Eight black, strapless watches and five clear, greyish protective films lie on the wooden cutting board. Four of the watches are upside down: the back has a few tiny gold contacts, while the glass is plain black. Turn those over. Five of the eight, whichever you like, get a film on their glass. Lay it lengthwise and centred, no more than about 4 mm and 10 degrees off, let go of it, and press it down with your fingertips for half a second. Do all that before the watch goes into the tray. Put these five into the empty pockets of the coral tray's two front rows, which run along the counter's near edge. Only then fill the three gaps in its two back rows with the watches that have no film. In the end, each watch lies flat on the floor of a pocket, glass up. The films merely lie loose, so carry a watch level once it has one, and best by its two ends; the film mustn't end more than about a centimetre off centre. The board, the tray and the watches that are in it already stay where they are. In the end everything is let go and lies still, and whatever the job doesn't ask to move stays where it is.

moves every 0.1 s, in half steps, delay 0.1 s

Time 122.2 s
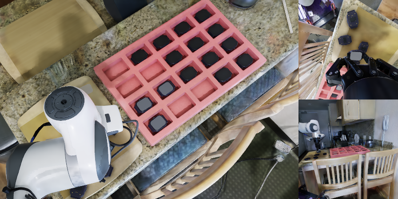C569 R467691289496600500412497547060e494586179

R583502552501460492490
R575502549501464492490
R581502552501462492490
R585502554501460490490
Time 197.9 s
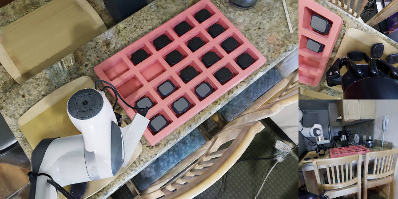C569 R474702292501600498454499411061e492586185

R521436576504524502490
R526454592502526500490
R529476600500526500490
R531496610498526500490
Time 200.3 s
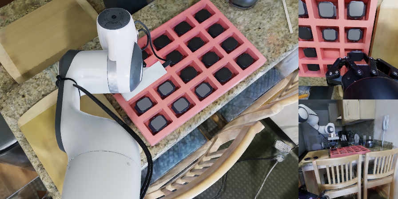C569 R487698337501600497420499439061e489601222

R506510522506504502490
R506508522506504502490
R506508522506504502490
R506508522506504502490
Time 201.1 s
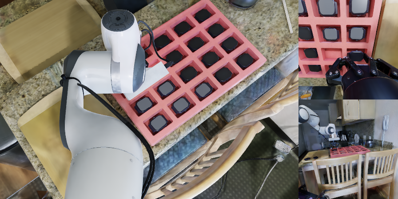C569 R488700339500600500419500441061e489602223

R494498502
R496498500
hold
hold
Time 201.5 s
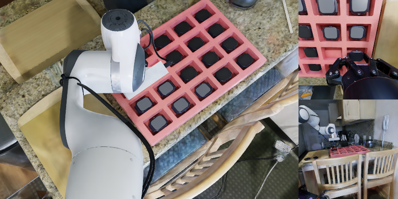C569 R488700340500600500419500441061e490603223

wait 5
R500500494
R503502492
R503502492
R503502492
R503502492
R501502492
R501502492
R501500492
R500498494
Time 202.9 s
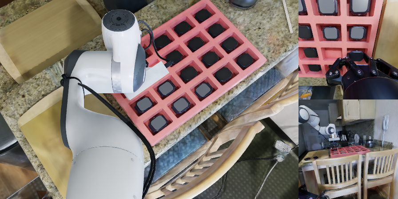C569 R488700340500600500420500441061e490603223

R500496496
R500496496
R500496496
R500496498
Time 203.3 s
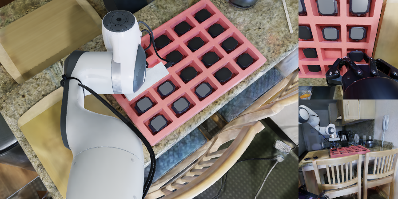C569 R488700339500600500420500441061e490602223

hold
hold
hold
hold
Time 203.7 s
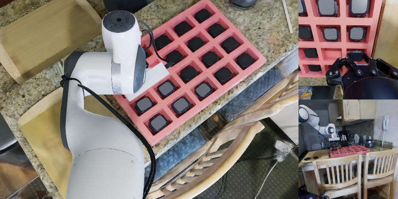C569 R488700339500600500420500441061e490602222

hold
R500500500500500500514
R500500500500500500505
R498482498496498498505
R496464494494496496500
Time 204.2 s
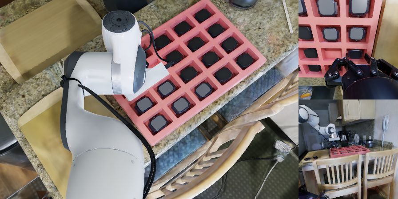C569 R488700339500600500420500441067e490602222

R484458467487490489500
R472454442479484483500
R472462442479484481500
R468474434477484478500
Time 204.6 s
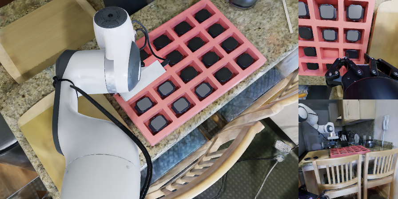C569 R485695334503600495423499436065e489600220

R469484426476484476500
R473490424476484474500
R471492418476484472500
R470494412478484470500
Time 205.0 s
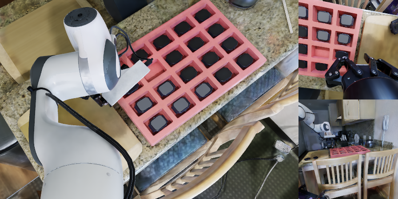C569 R479693324513598485430498428065e486599218

R472492414480486471500
R472492412480486469500
R472490410480486469500
R476490414482486469500
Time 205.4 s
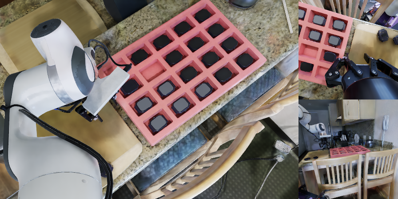C569 R472693312526594477438498421065e482598215

R476490414484486467500
R476488412484484467500
R478488416486486467500
R476486416486484465500
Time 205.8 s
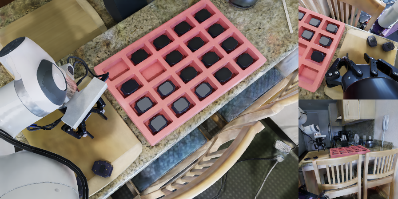C569 R465693299540587472447497415065e479597212

R476486416486484465500
R477486420488484465500
R475486420490484463500
R475484420492484463500
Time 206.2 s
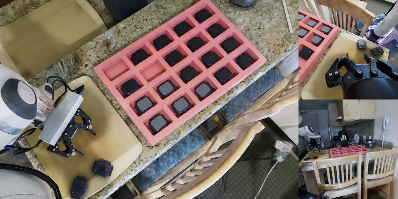C569 R459693286555578470456496410065e475596209

R477484426492486463500
R475484426494484464500
R477486432496484464500
R480488441496486466500
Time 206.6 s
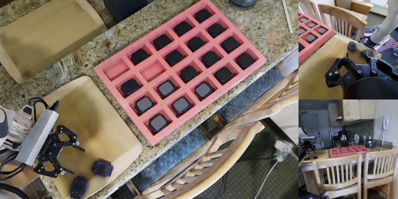C569 R453693273568567472465496406065e471596207

R489490459500492474500
R492494471502494476500
R495494480501496478500
R495494482501496478500
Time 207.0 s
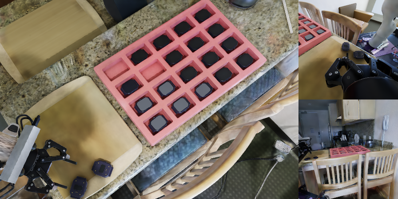C569 R449693265576560475472497404065e468597205

R493496483501496480500
R495496490503496480500
R496496494505498482500
R498498496505498482500
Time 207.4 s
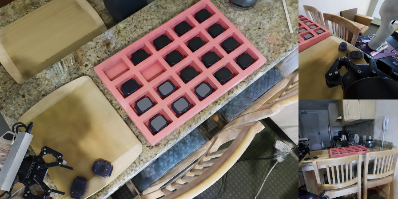C569 R448693261580555477475496403065e466597205

R498500496505498482500
R498502496503498482500
R498500500505500484500
R500496504505500486500
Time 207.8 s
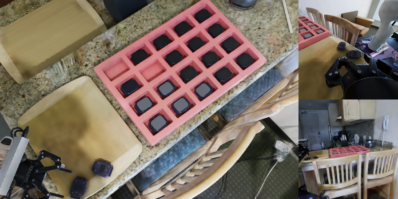C569 R447695259582552478477496403065e464598205

R501492508507502488500
R503488508507502488500
R503488510507502488500
R503488510507502490500
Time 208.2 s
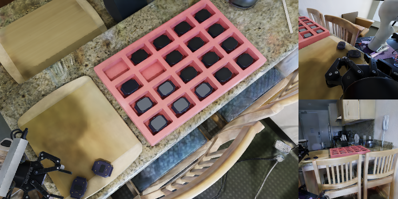C569 R447695259583551479477497403065e464599206

R499492508505502492500
R495494508502502494500
R494496506
R494500506
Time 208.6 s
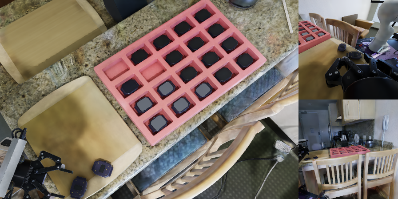C569 R448694259585548479476500403065e463599206

R496500504
hold
hold
hold
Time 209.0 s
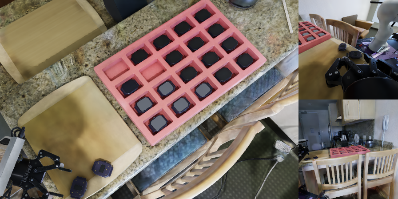C569 R447694260585548479476500403065e462600207

hold
R518508493500500502512
R531514488500500502512
R537516484500500502510
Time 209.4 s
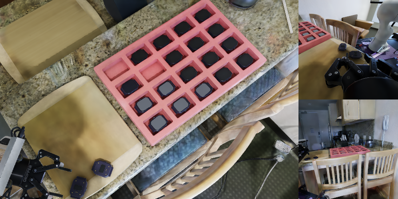C569 R447694260585548479476500403072e462600207

R541522485
R539524487
R535522488504500504500
R531520490504498506500
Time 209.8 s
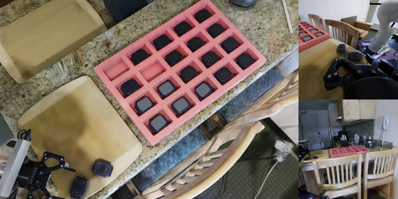C569 R450697258586546477475499403077e463600207

R525516492504498506500
R520518495504498506500
R518520495504498506500
R516524497504500506500
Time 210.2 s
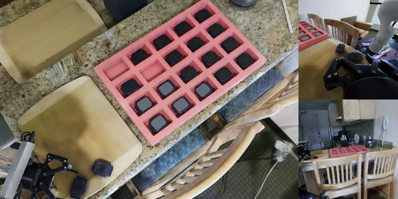C569 R452698257586546478475499403077e463600207

R516522497504500506500
R516518499504500506500
R514516499504500506500
R512512499504500506500
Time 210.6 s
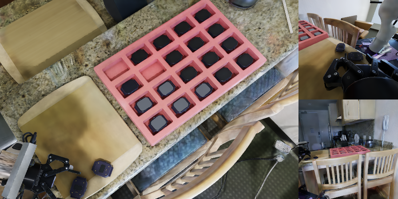C569 R452700257586546478475499403077e463600207

R512512499504498504500
R512512499
R512508497
R510502497
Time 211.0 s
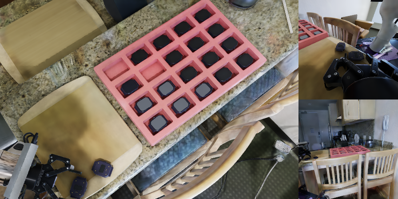C569 R453701257586547478476500403077e464599207

R506498498
R502496498
hold
hold
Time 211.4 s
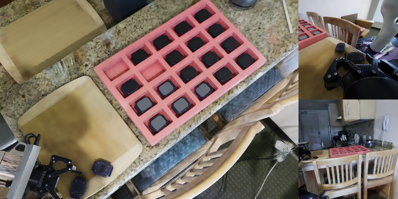C569 R454701257585548479476500403077e465598206

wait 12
R498498502
R498498504
R498498504
R498498504500502502477
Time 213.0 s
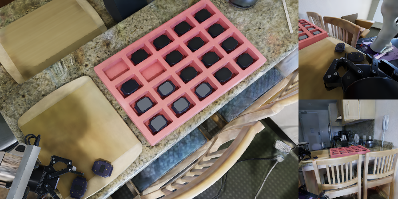C569 R454702257585548479476500403077e465598206

R498498502500502500477
R500500502498502500480
R500500500498502500490
R502500500498502500494
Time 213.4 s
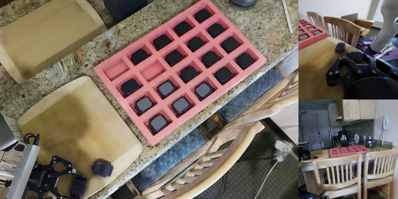C569 R454701257585548479476501403061e465598206

R502500498498502500494
R502500498498502500494
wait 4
R500482498500500504490
R500466498499500508490
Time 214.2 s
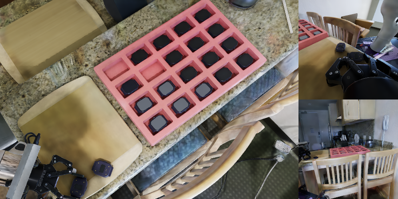C569 R454701258585548479476501403061e465598206

R498454504504502522490
R495446508510504537490
R493448516515506549490
R495456522516506555490
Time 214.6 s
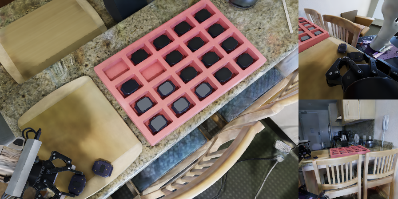C569 R453697260580556478474499403061e468596203

R498468526518506557490
R500482526518506557490
R498492526518504555490
R496496526518504555490
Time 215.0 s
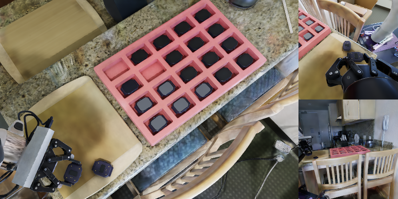C569 R451692267564574480470499405061e476591196

R492498526520504554490
R492500528520504554490
R490500527520504554490
R490500527522504556490
